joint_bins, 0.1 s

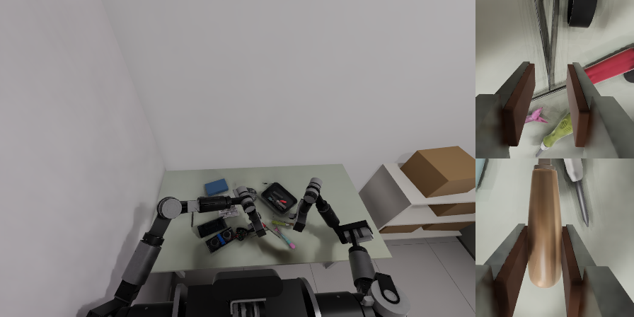R joints 158 -69 -123 -98 68 138 -9, 413 -326 77, 0 0 -100, 91 -41 0, 17. L joints -19 113 30 -62 53 -53 3, 414 -128 56, 7 -27 -96, 97 25 0, 19. Camera -40 27 1152, 67 -4 -74, -5 -100 0

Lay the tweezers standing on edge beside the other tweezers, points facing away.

128 128 128 128 128 128 128 0 130 130 130 130 128 130 125 63
